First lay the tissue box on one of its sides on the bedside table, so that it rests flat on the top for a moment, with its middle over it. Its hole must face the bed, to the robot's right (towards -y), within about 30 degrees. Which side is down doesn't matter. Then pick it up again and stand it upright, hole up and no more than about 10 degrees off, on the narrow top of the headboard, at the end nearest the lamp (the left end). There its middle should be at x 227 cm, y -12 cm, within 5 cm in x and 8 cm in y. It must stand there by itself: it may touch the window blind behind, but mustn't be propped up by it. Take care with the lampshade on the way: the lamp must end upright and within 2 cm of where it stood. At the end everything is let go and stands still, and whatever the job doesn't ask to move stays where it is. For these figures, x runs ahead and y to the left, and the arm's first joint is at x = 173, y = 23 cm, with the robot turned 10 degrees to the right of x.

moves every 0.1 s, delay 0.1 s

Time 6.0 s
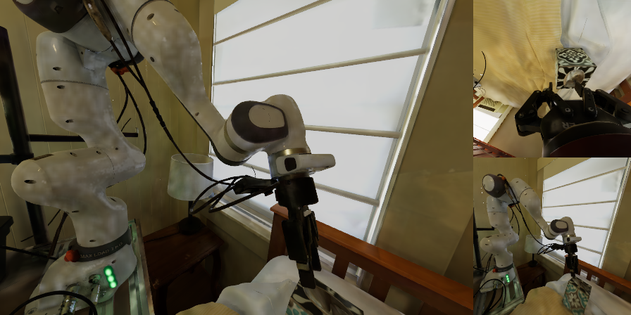C512 R540562299516587453561529573060e425452340

R502500499
hold
hold
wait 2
R500504497499500500500
R502509494498499499500
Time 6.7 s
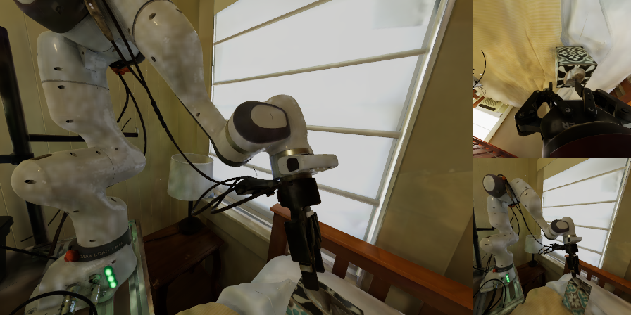C512 R541562298516586452562529573060e426452339

R504520487497499499500
R505529482
R503527485498499500500
R503526486
R504522489
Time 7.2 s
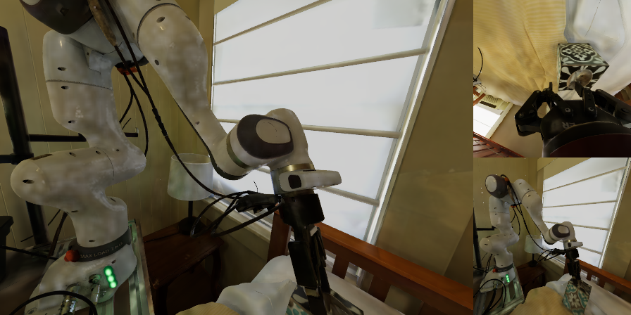C512 R543569293518584449561531573060e431453337

R505518490
R505513492
R505511493
R504509494
R503508494
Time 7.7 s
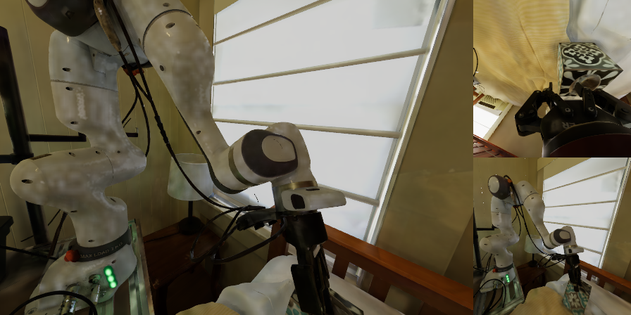C512 R544575290518584449561531573060e436455335

R503508495
R503507495
R503507496
R503507496
R502505497
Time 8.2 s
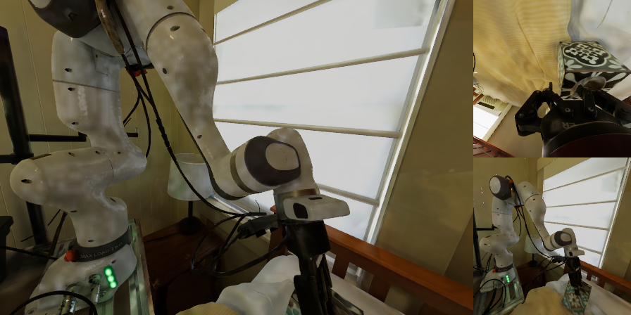C512 R544578288518584449561531573060e439456334

R502503498
R501501499500500500460
R501500499500500500460
R500499499500500500460
R500499499500500500460
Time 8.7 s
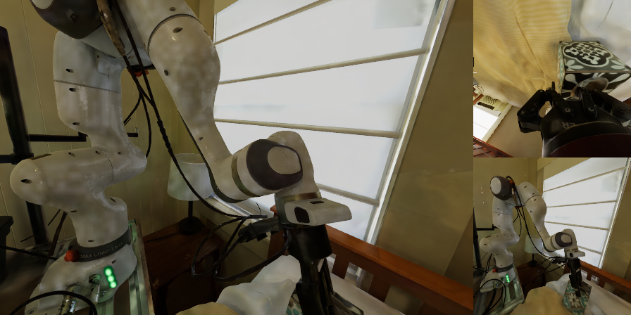C512 R545579287518584449561531573043e440456333

R500500500500500500462
R500500500500500500472
R500500500500500500481
R500500500500500500481
R500500500500500500481
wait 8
R500495500
R500490500
R500475500
R499460501
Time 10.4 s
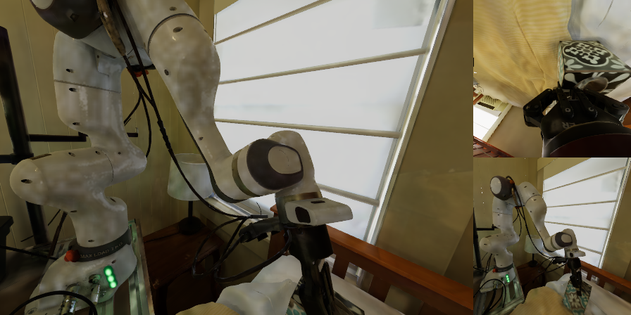C512 R545578287518584449561531573020e439456334

R494443504
R489431507
R479431519
R470436529
R462454537501499503490
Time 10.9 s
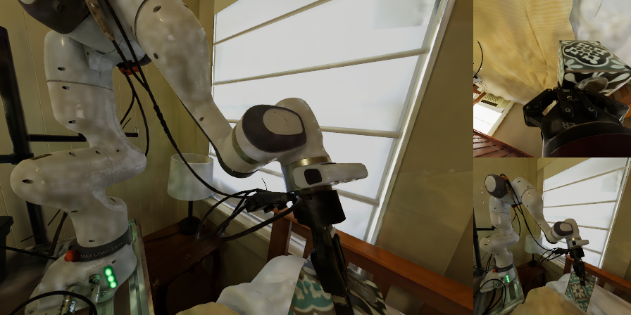C512 R546560287519584449562530572020e430453337

R455470542502499504490
R454482540503500505490
R452490540505500506490
R452494541506500507490
R452495541507500508490
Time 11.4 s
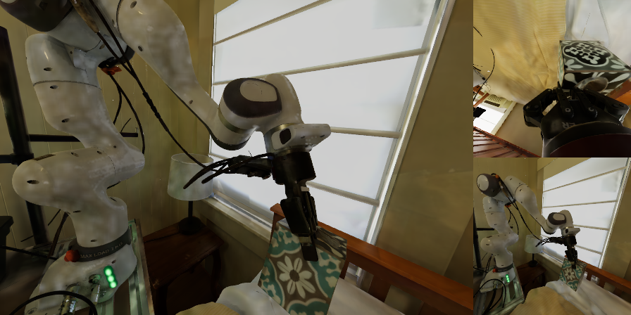C512 R537550300517585451562530572020e415452341

R452497543508500509490
R452498543509500509490
R452499544510500509490
R462499532507500507490
R461500532507500507490
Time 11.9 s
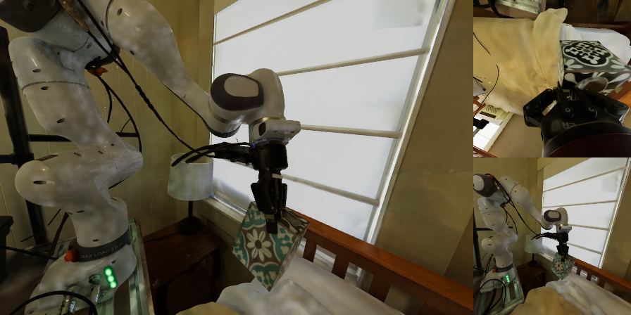C512 R524550314509591459562528574020e405452343

R460502534508500508490
R456503540510500509490
R463501533508499507490
R462502533508499507490
R460504535509499508490
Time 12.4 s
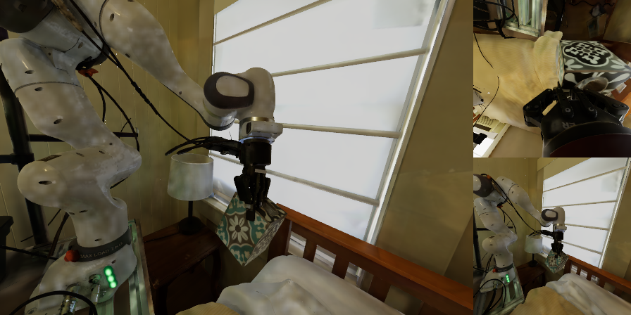C512 R515551325501594467562526574020e400453342

R456506539510500509490
R463503531508499507490
R463505532508499507490
R460507534509500508490
R456511539510500509490
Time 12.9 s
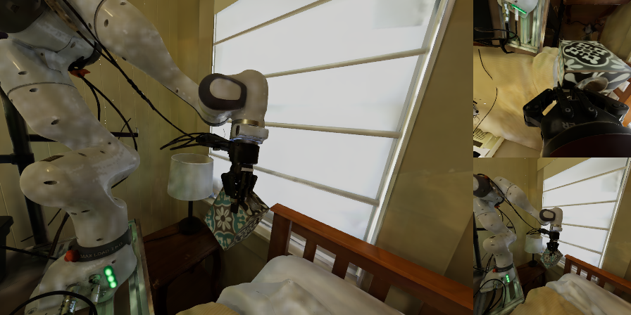C512 R505554335493597475561524575020e396454341

R464508531508499507490
R464510531508499507490
R462513532509500507490
R458516536510501508490
R464512528508500506490
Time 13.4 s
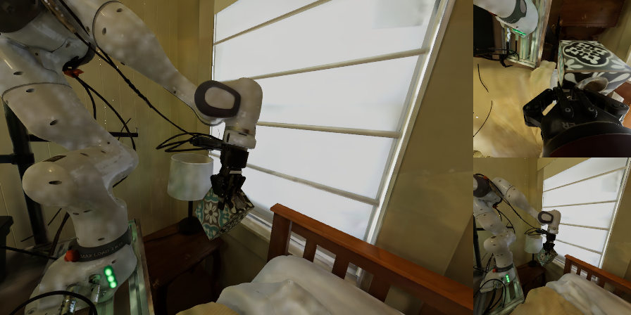C512 R496559346485598485560521577020e394454340

R464514528508500507490
R463517529509501507490
R460522533510501508490
R467516526508501506490
R469519526509501506490
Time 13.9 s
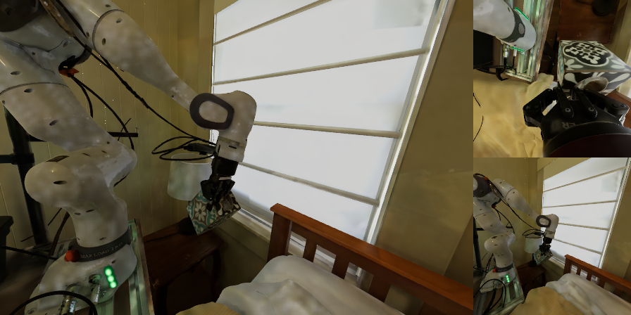C512 R486566355476597494560519578020e393454339

R470523527510501506490
R469529531511502507490
R475523524509501505490
R476526523509501506490
R476529525510501506490
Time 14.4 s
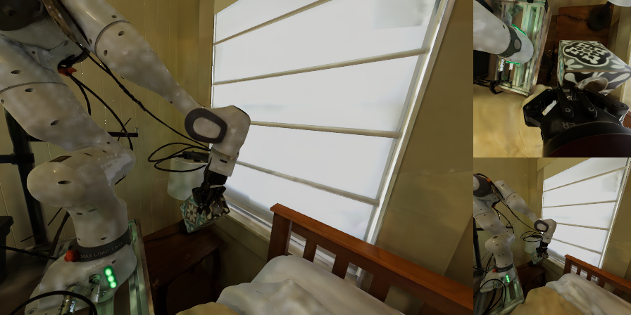C512 R478575363470595502561517577020e395454338

R473534528512501508490
R478526522510500506490
R478528521510500507490
R478529523511501507490
R475534527512502508490
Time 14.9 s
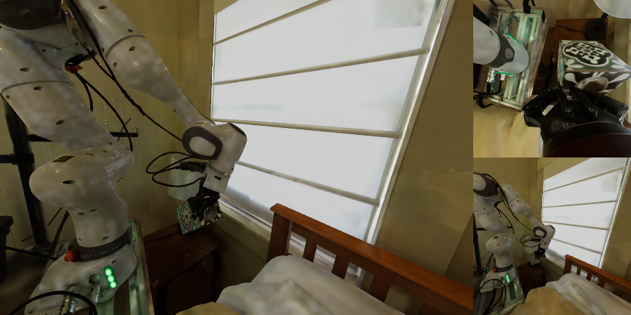C512 R471585370463592512561514578020e402453338

R479527521509501506490
R479529520509501507490
R479531522510501507490
R477536525511502508490
R480529519509501506490
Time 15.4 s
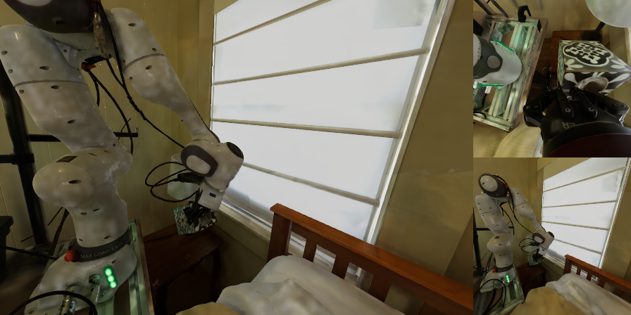C512 R465596377457588522562511578019e414452340

R480531519508501507490
R480532521509501507490
R479536524510502508490
R483529519508501506490
R485531520508501507490
